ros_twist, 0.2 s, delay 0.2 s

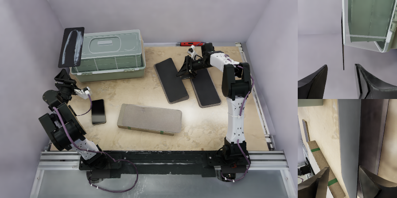R 461 -121 63, 13 85 -52, 14 -53 -84, 50. L 386 461 214, 98 -21 -1, -1 0 -100, 47. Camera -177 51 966, 48 1 -88, -3 -100 -3

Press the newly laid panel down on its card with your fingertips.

right_twist: {linear: {x: -0.010, y: -0.051, z: 0.033}, angular: {x: -0.51, y: -0.16, z: 0.14}}
right_gripper: {position: 0.061}
left_twist: {linear: {x: 0.000, y: 0.000, z: 0.000}, angular: {x: 0.00, y: 0.00, z: 0.00}}
left_gripper: {position: 0.048}
